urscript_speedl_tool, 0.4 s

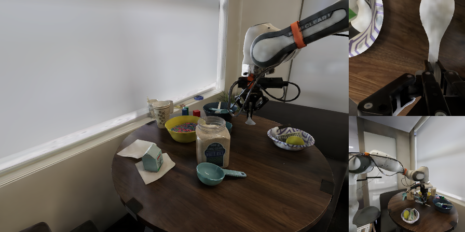R 297 310 691, -1 100 0, -96 -1 30, 10. Camera 393, -3 38 92, 100 8 0

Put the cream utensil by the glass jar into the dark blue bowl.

speedl(in_tool([-0.006, 0.004, -0.003, 0.00, -0.01, 0.00]), a=5)
rq_move(255)
